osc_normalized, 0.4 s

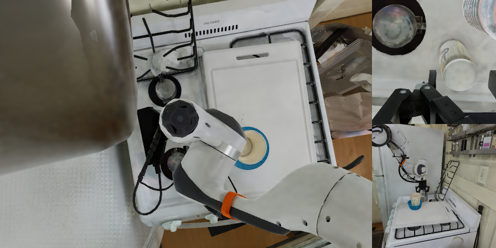R 555 252 99, -2 -1 -100, 98 -18 -2, 60. Camera 507 261 1095, 6 -2 -100, -38 -92 -1

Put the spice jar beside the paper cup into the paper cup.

[-0.003, -0.001, -0.010, 0.000, 0.000, 0.000, -0.37]
